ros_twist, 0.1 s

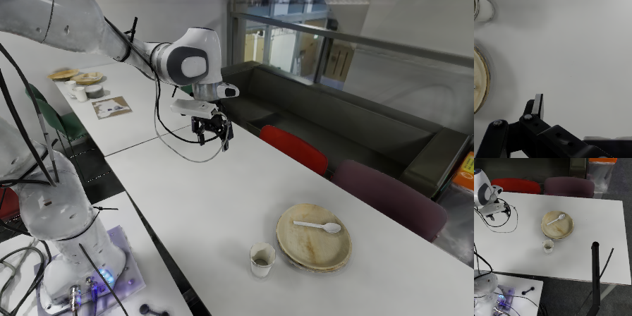R 422 3 305, -5 -17 -98, -38 92 -14, 87. Camera 100 -529 759, 49 61 -62, 80 -61 3

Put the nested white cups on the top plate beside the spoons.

twist: {linear: {x: 0.012, y: -0.082, z: -0.073}, angular: {x: -0.12, y: 0.21, z: 0.23}}
gripper: {position: 0.087}
